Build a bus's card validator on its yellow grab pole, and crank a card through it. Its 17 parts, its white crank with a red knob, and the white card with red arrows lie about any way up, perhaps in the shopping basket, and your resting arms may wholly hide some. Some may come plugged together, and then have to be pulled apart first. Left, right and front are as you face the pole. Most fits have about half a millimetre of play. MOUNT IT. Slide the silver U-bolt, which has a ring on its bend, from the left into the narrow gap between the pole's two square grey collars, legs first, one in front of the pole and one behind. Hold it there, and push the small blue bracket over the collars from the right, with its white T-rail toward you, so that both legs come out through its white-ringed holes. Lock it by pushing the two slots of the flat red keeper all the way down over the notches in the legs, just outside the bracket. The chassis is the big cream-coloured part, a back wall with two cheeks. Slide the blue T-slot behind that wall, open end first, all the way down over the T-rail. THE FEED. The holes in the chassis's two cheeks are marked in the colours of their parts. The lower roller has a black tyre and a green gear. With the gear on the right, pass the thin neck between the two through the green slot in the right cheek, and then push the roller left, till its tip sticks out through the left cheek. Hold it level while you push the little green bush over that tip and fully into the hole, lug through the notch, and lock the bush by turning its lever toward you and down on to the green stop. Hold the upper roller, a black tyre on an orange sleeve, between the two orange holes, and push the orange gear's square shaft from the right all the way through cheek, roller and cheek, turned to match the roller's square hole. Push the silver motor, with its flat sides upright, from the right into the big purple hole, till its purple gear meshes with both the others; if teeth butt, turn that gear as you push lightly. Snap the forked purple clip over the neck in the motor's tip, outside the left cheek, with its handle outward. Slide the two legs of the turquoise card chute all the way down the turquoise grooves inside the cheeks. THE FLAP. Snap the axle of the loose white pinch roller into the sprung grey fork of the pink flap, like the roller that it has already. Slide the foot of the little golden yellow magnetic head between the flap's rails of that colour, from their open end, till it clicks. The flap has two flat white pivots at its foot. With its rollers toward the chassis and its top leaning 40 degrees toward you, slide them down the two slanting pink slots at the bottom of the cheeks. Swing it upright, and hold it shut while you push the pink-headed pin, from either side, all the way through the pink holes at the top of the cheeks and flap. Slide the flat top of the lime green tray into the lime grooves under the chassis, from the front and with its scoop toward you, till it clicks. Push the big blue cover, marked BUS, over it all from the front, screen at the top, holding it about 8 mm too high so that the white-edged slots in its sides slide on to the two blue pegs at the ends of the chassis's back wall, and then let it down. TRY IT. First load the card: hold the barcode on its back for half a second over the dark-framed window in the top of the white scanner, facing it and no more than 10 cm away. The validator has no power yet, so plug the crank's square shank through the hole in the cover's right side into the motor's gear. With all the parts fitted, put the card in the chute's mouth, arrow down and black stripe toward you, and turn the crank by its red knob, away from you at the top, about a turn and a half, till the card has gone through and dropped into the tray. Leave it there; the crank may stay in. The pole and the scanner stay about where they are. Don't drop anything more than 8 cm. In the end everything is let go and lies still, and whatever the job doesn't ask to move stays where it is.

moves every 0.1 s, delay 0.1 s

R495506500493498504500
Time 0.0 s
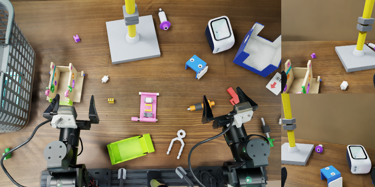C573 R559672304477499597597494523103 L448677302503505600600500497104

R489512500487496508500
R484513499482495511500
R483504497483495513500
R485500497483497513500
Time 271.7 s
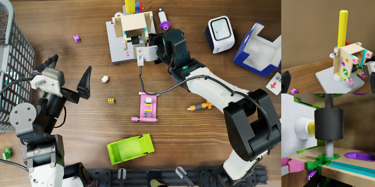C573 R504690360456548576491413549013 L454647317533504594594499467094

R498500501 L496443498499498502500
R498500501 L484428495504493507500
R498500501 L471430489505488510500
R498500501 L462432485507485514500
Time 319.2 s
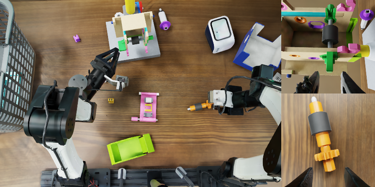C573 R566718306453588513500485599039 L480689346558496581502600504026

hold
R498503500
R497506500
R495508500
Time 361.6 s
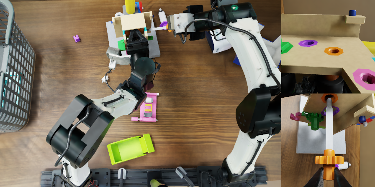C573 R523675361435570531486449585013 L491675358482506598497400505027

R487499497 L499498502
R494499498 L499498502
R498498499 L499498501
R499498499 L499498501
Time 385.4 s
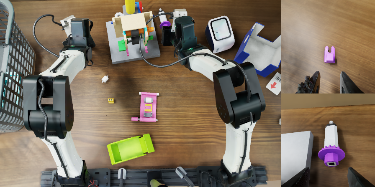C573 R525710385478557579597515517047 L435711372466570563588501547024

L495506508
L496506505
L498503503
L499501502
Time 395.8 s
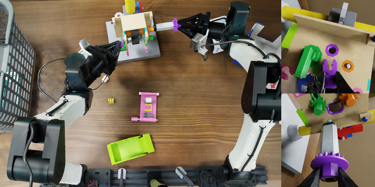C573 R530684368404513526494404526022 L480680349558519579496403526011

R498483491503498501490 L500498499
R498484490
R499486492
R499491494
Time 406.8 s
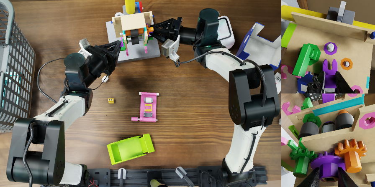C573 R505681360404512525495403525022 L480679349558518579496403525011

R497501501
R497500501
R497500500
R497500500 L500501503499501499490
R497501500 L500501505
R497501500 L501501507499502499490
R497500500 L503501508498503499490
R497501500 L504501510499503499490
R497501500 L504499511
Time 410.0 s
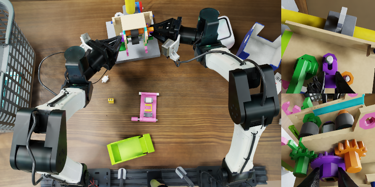C573 R505681360404512524494403524022 L480680354561518577496403526011

R497501500 L499503508
R497501500 L499503509
R497501500 L499502507
R497501500 L499502507
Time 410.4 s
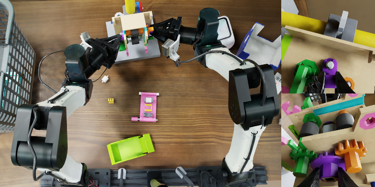C573 R505681361404512524494403524022 L480681356561518577495404526011

R497501500 L500502505
R497501500 L500501504
R497501500 L500501504
R497501500 L500501504
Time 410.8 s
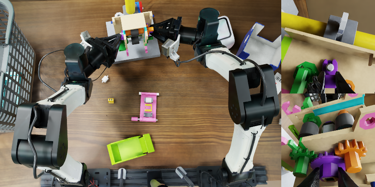C573 R505681361404512524494403524022 L480681357561518577495404526011

R497501500 L500501504
R497500500 L499501504
R497500500 L499501504
R497500500 L499501504
R497501500 L499501504
R497501500 L499501504
R497501500 L499501504
R497501500 L499501504
R497501500 L499501504
R500500500 L499501502500499500490
R502500500 L500501500500500500490
R502500500500500500514 L500501500500500500514
R502500500500500500507 L500501500500500501514
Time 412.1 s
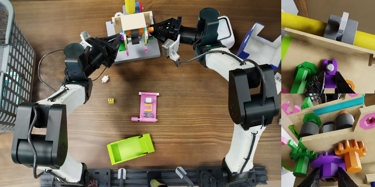C573 R505681361404512524494403524023 L480681357562518577495404526013

R502500500 L501501500500500501511
R503503500 L501502499
R503503499 L501503498
R503503499 L501503498
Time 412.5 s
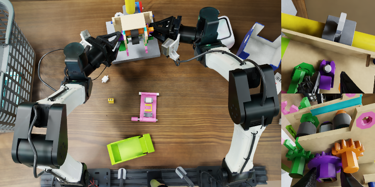C573 R505680361404511524494403523029 L480680357562517577495403525024

R503504499 L500503498
R509503498 L496502494
R514503496 L493501490
R518502495 L491500486
R520502493 L489499484
R521501493 L490495484
R521499494 L492494485
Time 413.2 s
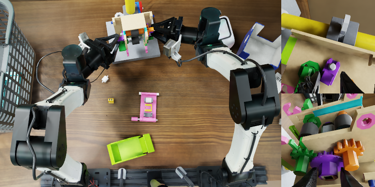C573 R506681359403511522494403523029 L478681355561519577496404527024

R521496496 L492495485
R521495497 L492496485
R521494497500503500500 L492496485
R519495497500503500500 L495497487
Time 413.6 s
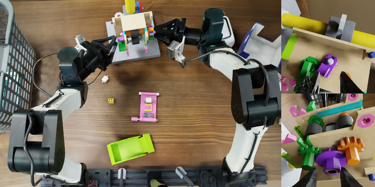C573 R509681359403511521494403523029 L476680353561518577496404526024

R516496498499503499500 L497498489
R514496498499504499500 L498499491
R513495499500504500500 L498498491
R513494500501504500500 L497498491
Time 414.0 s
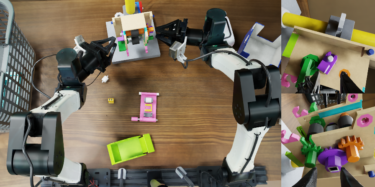C573 R510681358403511520494403524029 L476680352561518577496404526024

R513495501500504500500 L497498492
R511496501500503500500 L498498494
R506498501 L499499497
R502501500 L500501498
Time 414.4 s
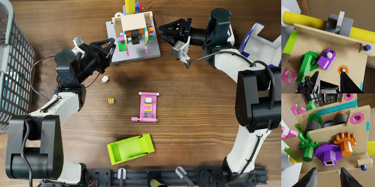C573 R513680358403511523494403523029 L475680350562518577496403526024

hold
hold
hold
hold
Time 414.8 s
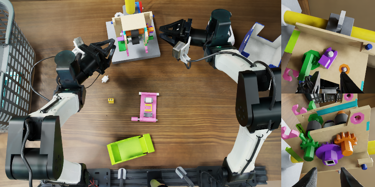C573 R513680358403511523494403524029 L475680350562518577496404526024

R512492498495504501500 L491492510501499506500
R523484495491506502500 L482485519502499512500
R522484496492506502500 L483477522507499511500
R524478494490508504500 L477460527514500515500
R524479490484509505500 L472459527512501519500
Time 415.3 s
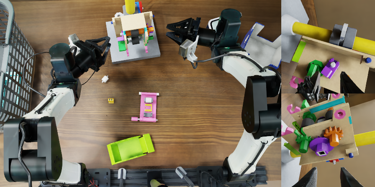C573 R520674356405511529498405530029 L469680354558528576505405530024

R525479488482510506540 L466455526512501521500
R524477490483511507540 L466450522515501522500
R519484491484509506540 L472455517514502520500
R517489491483509507527 L471458513512502520500
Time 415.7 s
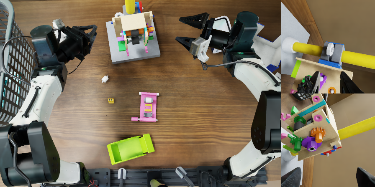C573 R528665352408510537508410544079 L458670359552535578523407527024

R517490491484509507515 L469459510511501520500
R516489491484509507500 L468459509511500519500
R516488491485509508500 L466457507512500520540
R516489490485509508500 L464458504511499520540
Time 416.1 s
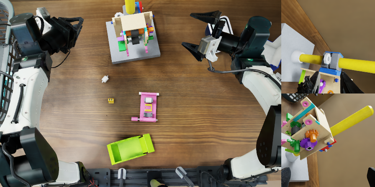C573 R533660349411509544518418554094 L448662360546541578539411524045

R516492490485509508500 L464460503510498520540
R515491490485509509500 L462461501509497521534
R515492489484509509500 L461463499509496522522
R514494490485509509500 L461465498509495521506
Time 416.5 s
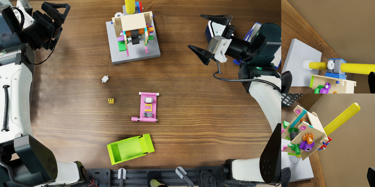C573 R538655344414508550529427562094 L437654359538546580553418522097

R515494490485509510500 L459467497508494521500
R515496489485509511500 L458469496506493521500
R514496490485509510500 L459471496505493520500
R513496489486509511500 L458472494505492520500
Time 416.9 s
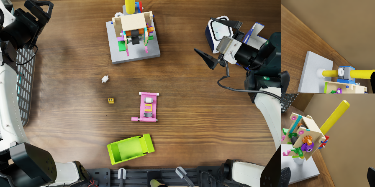C573 R543651339418507557541438567094 L425648356525549583565427524097

R513496489486509511500 L456474493504492520500
R512499490486509511500 L458476493504492519500
R513498490486509512500 L457477492503492520500
R513500489486509513500 L456480490501492520500
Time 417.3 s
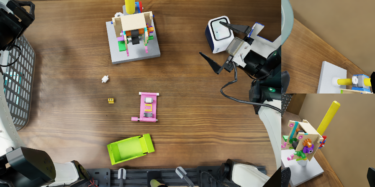C573 R547648335423505563553450569094 L412644352511552585574438528097

R512501491486508512500 L458481490500492519500
R512501491487508513500 L456483490499493520500
R512502490487509513500 L455487490498493520500
R511503491487508513500 L456490491497494519500
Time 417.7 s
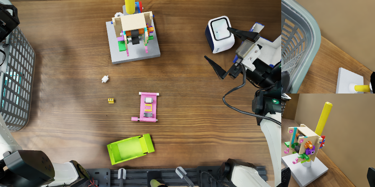C573 R550646330428503569564464569094 L400640347497554584581452534097

R511502491488508513500 L455497492494495519500
R512504491487509514500 L453504493492497518500
R512505491487508514500 L453509495491498517500
R511505492488508515500 L454517497490500516500
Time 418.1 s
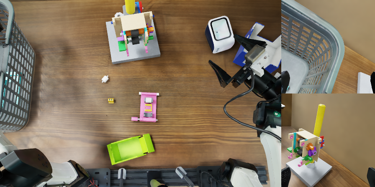C573 R553645325433501574572478566094 L388640342485558580586467540097

R511506492488508515500 L455520498489503515500
R511507492488508515500 L456522499489504515500
R508504497491506511500 L460528501488506513500
R506506502493504507500 L465534502487507511500
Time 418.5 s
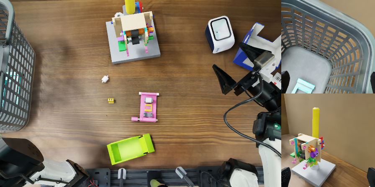C573 R556644321438499578578493562094 L376647339480564574590482539097

R504508505495502504500 L468537504487508510500
R504509505496502502500 L471541504487508508500
R504508505496502502500 L475543503487508507500
R504506505497502501500 L478544503487508506500
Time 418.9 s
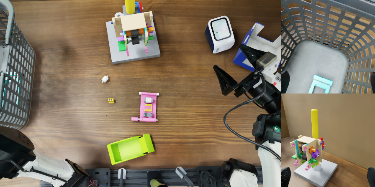C573 R556644321439499579579497561094 L369660339483573566594492533097

R503506505497501501500 L482545503486508505500
R502505504 L485546502486508504500
R501503502 L486547502486508504500
L488533502491505504500
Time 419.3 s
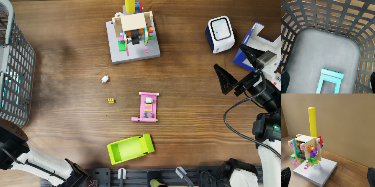C573 R557646322440500580580499560094 L367674338488581557597497525097

L491535502490506503500
L495539501489507502500
L497551501486508501500
L500555500485508500500
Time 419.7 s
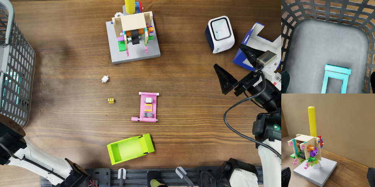C573 R557646322440501580580499560094 L366683338490586550598501518097

L502552499486508499500
L504546498487507499500
L506542499489507499500
L506534501491505499500
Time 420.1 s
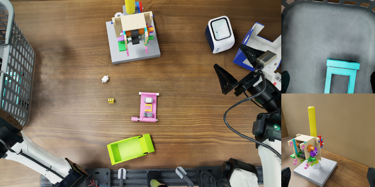C573 R557646322440501580580499560094 L366694336494591542599502511097

L507532500491505499500
L507531500492504498500
L507531500492504498500
L507530500492503498500
